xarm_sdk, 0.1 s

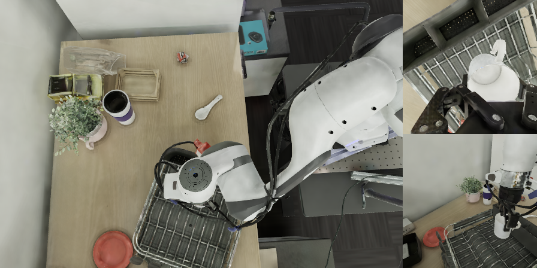R 561 215 181, -1 3 -100, -62 79 3, 72. Camera 551 302 1204, -1 -27 -96, -100 9 -1
arm.set_servo_cartesian([561.1, 214.5, 180.8, 178.3, 0.8, -141.8])
arm.set_gripper_position(693)

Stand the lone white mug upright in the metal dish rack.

arm.set_servo_cartesian([565.8, 212.7, 145.2, 180.0, -0.2, -142.8])
arm.set_gripper_position(302)
